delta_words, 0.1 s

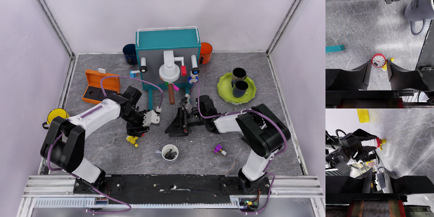R 8 866 373, -94 34 -1, 34 94 0, 37. L -122 891 393, 45 89 -6, -5 -4 -100, 45. Camera 952, -2 87 49, 100 2 0

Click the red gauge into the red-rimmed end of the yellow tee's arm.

R right 0 tipaway 0 open 1 L right 1 up 1 away 1 tipaway 0 open 11
